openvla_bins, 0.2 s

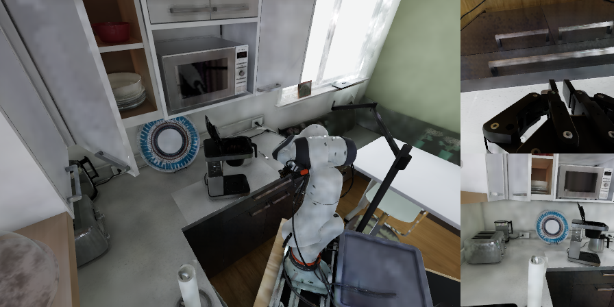R 345 148 1417, -19 59 78, -89 23 -39, 15. Camera 1208, 0 -80 -60

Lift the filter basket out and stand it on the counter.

116 100 103 121 121 112 54
